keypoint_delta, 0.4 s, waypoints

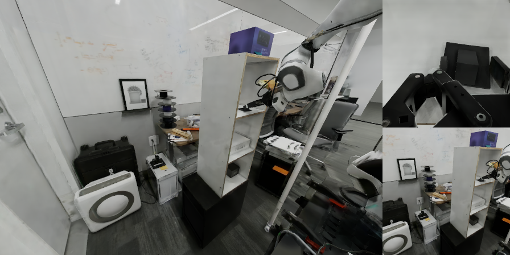R 361 190 775, -49 51 71, 82 1 57, 58. Camera 216, 1 40 92, 100 -2 0

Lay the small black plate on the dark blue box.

R494504504535499526469498480
